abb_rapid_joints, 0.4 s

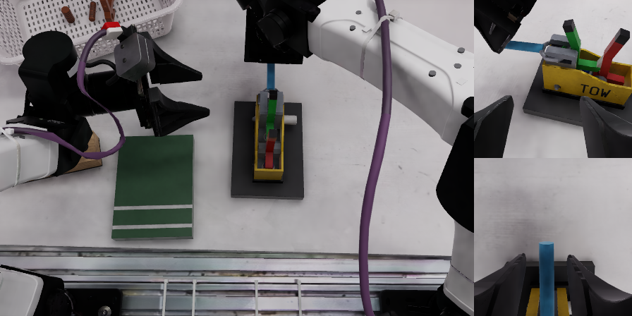R joints 39 118 102 -45 23 36, 408 -34 112, 59 -3 -81, -5 -100 0, 36. L joints -12 89 34 46 65 8, 308 82 152, 22 -97 -7, -98 -22 0, 60. Camera -3 17 690, 36 1 -93, 1 -100 -1
T_ROB_R: MoveAbsJ [39.0,118.0,101.6,-44.9,22.8,36.2], vmax, fine, tool0;
T_ROB_R: g_MoveTo 36.3;
T_ROB_L: MoveAbsJ [-12.0,89.1,33.9,45.8,64.8,8.2], vmax, fine, tool0;
T_ROB_L: g_MoveTo 60.2;

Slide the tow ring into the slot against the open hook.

T_ROB_R: MoveAbsJ [38.8,115.9,105.7,-52.8,20.8,36.1], vmax, fine, tool0;
T_ROB_R: g_MoveTo 36.2;
T_ROB_L: g_MoveTo 60.0;
